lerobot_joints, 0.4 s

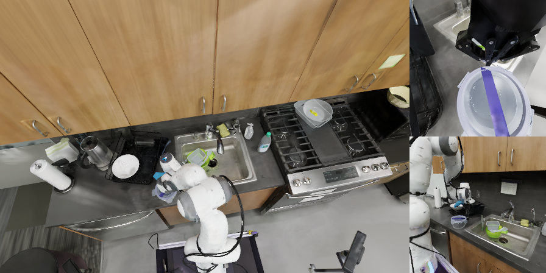R joints -10 15 28 -137 -20 150 83, 482 160 204, 3 -2 -100, -76 -65 -1, 0. Camera -89 51 1576, 54 -9 -84, -17 -99 0
{"j1.pos": -10.4, "j2.pos": 14.5, "j3.pos": 27.7, "j4.pos": -136.5, "j5.pos": -19.5, "j6.pos": 149.8, "j7.pos": 82.9, "grip.pos": 0}

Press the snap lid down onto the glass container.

{"j1.pos": -12.2, "j2.pos": 8.3, "j3.pos": 29.5, "j4.pos": -135.5, "j5.pos": -12.1, "j6.pos": 144.0, "j7.pos": 76.2, "grip.pos": 0}
